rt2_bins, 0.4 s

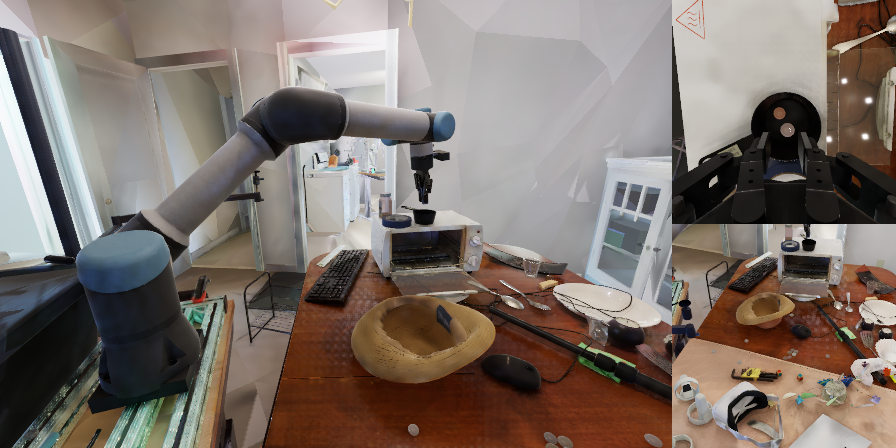R 780 383 298, 13 6 -99, -22 -97 -8, 27. Camera 230 -480 492, 23 93 -27, 97 -26 -5

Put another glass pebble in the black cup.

0 166 23 87 125 133 95 175
